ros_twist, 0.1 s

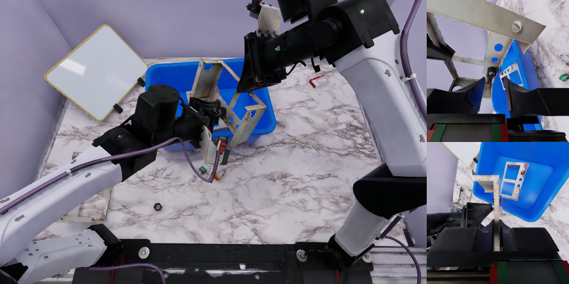R 332 -35 315, 36 56 -75, 45 -81 -39, 11. L 307 34 227, 45 -79 -41, -51 15 -84, 50. Camera -24 32 715, 47 0 -89, 1 -100 1

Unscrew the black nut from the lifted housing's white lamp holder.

right_twist: {linear: {x: 0.000, y: 0.000, z: 0.000}, angular: {x: 0.00, y: 0.00, z: 0.00}}
right_gripper: {position: 0.000}
left_twist: {linear: {x: 0.007, y: -0.014, z: -0.008}, angular: {x: 0.00, y: 0.00, z: 0.00}}
left_gripper: {position: 0.050}
